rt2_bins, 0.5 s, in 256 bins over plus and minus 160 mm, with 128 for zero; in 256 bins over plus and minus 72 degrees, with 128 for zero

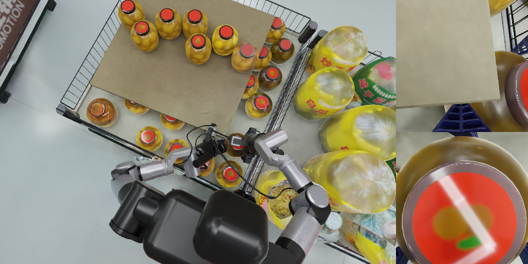R 381 -48 82, -6 27 -96, 97 23 0, 103. L 367 52 87, 65 -34 -68, 2 -88 47, 0. Camera 148 93 1367, 16 7 -99, 42 -91 0

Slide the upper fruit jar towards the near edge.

0 128 126 128 128 128 128 0 128 126 128 128 128 128 255
